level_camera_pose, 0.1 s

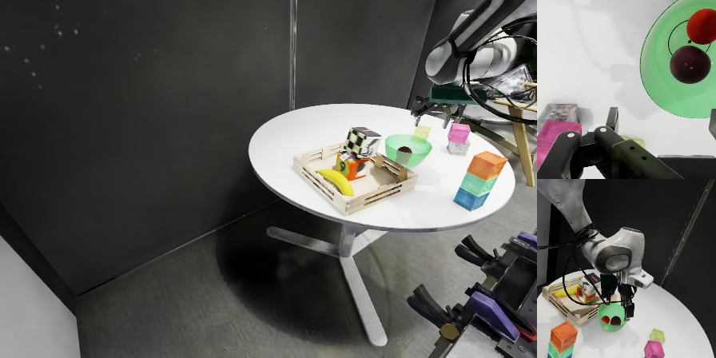R 541 381 831, 8 97 21, -95 1 32, 82. Camera 525, -2 57 82, 100 4 0
R635595458508597521405501532082

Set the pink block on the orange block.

R645592462505599514406499535088
